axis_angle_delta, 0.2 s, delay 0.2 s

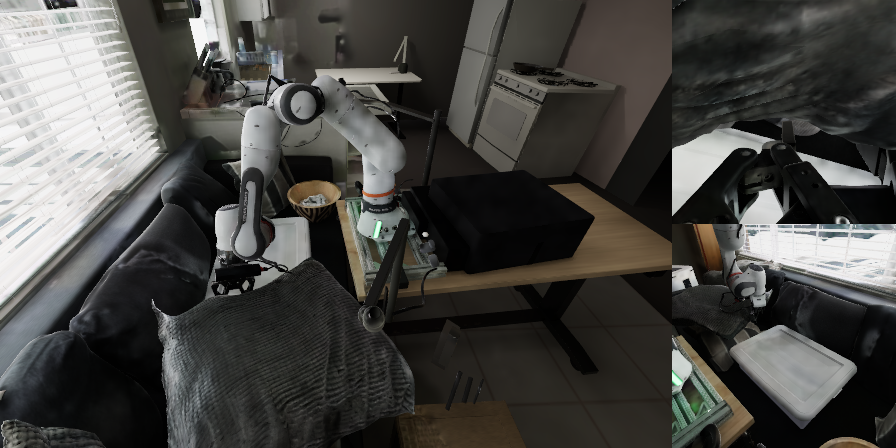R 525 241 228, 9 29 -95, 95 27 17, 51. Camera 253 974 1078, -8 -80 -59, -99 10 0

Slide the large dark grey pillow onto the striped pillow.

position: -2.0 1.3 1.0; rotation: -0.01 -0.04 -1.00 0.9; gripper: 5.1
